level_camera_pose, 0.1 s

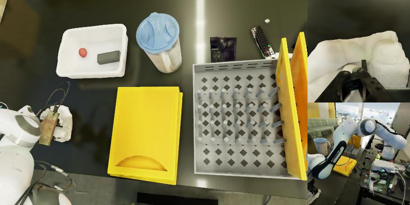R -681 849 118, 0 100 -1, -20 -1 -98, 50. Camera 906, -23 94 26, 97 24 0
R330712279500600499480499402050

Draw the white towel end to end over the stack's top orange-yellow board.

R331710266501600499478499403014
